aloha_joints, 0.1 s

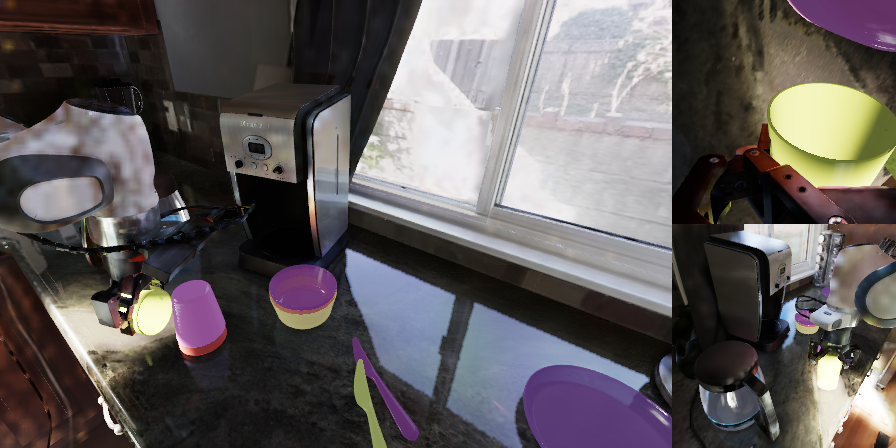R joints 8 -1 15 -151 17 150 -114, 385 177 30, -7 14 -99, -86 -51 -2, 73. Camera 285 -338 426, 67 57 -47, 65 -76 1
[0.131, -0.010, 0.253, -2.633, 0.297, 2.614, -1.990, 0.83]

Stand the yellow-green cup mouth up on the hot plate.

[0.127, 0.012, 0.252, -2.608, 0.316, 2.591, -2.001, 0.37]
